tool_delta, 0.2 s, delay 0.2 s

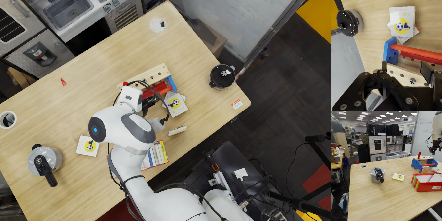R -50 821 198, 38 82 43, -78 53 -32, 59. Camera 1044, 0 98 19, 100 0 0

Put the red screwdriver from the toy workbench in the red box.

R437490425458502505499
